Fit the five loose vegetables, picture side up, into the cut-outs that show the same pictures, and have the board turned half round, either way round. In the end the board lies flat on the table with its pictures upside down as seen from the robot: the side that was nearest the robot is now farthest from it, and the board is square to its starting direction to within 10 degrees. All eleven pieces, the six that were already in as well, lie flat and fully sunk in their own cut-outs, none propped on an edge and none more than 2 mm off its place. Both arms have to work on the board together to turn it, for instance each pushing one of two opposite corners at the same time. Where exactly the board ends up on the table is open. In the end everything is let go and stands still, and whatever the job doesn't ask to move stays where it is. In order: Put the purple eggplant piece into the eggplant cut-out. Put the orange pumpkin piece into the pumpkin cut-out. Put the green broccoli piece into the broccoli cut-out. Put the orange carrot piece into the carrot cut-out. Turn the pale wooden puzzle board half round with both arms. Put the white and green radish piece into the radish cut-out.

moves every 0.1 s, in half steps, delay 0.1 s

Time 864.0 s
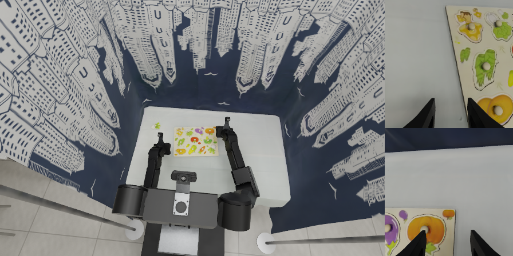C560 R551803428475562575596525511047e589784319 L467808399527571565596475488031e434803298

R525434491509502496508 L490512553495480503500
R546444480504502493500 L481520555492476506500e516494555
R558448478504504491500 L486518552493480505500e510492554
R564472471498504489500 L486516552494482509500
R564494463492502488500 L485520550492480508500
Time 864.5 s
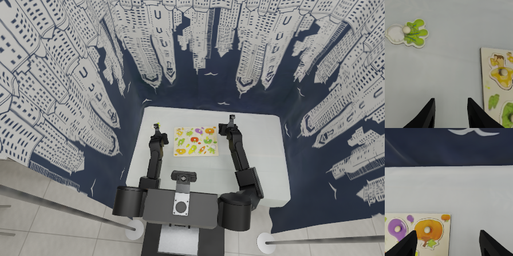C560 R557790424478559577597522511059e594782316 L458805413507572569598481509031e437801311

R573500459492502488500 L484522552490480506500
R577498458492502488500 L490520555491480504500
R573496459490502488500 L492522554491478504500e515478563
R568496460492502490500e537480461 L488524553488478506500e510476564
R561496465494502492500e533484464 L483522556487480511500
